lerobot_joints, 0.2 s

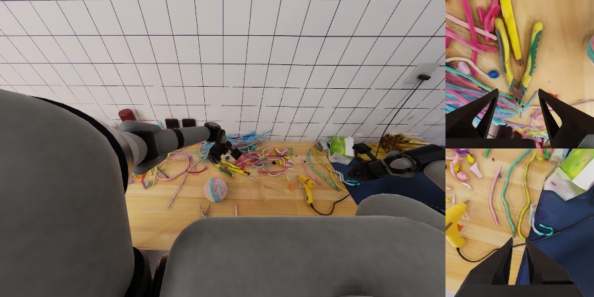R joints 32 78 40 -111 44 57 -36, 414 -503 109, 38 8 -92, 23 -97 1, 23. L joints -50 19 -67 -68 -31 9 -67, 556 77 60, 4 4 -100, -84 54 -1, 74. Torso joints 665. Base. Camera 63 60 631, 70 0 -71, 0 -100 -1
{"right_j1.pos": 31.6, "right_j2.pos": 77.5, "right_j3.pos": 39.7, "right_j4.pos": -110.9, "right_j5.pos": 44.5, "right_j6.pos": 56.6, "right_j7.pos": -36.0, "right_grip.pos": 26, "left_j1.pos": -50.4, "left_j2.pos": 19.0, "left_j3.pos": -66.6, "left_j4.pos": -67.9, "left_j5.pos": -31.3, "left_j6.pos": 9.2, "left_j7.pos": -67.1, "left_grip.pos": 82, "t1.pos": 664.9, "forward.pos": 0.0, "left.pos": 0.0, "turn_left.pos": 0.0}

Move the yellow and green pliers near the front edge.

{"right_j1.pos": 31.7, "right_j2.pos": 77.5, "right_j3.pos": 39.7, "right_j4.pos": -111.1, "right_j5.pos": 44.5, "right_j6.pos": 56.7, "right_j7.pos": -36.0, "right_grip.pos": 27, "left_j1.pos": -50.4, "left_j2.pos": 19.0, "left_j3.pos": -66.7, "left_j4.pos": -67.9, "left_j5.pos": -31.3, "left_j6.pos": 9.2, "left_j7.pos": -67.1, "left_grip.pos": 83, "t1.pos": 664.9, "forward.pos": 0.0, "left.pos": 0.0, "turn_left.pos": 0.0}
